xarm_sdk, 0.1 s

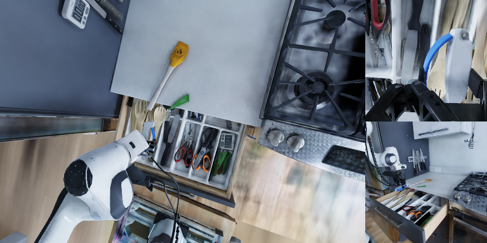R 418 194 47, 10 2 -99, -16 99 0, 59. Camera 580 -33 663, -7 18 -98, 31 -93 -19
arm.set_servo_cartesian([417.6, 194.3, 46.6, 179.8, 5.9, -170.9])
arm.set_gripper_position(572)

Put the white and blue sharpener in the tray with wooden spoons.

arm.set_servo_cartesian([375.0, 205.6, 31.3, 180.4, 7.3, -173.2])
arm.set_gripper_position(179)
